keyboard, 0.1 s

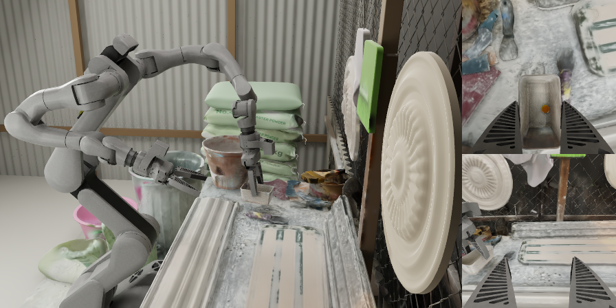R -105 648 1462, 93 35 -11, -12 1 -99, 118. L 109 772 1703, 16 98 -6, -34 0 -94, 81. Camera 865, 0 34 94, 100 0 0

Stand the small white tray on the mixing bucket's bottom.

L> a1 r6 w2 e1 x40
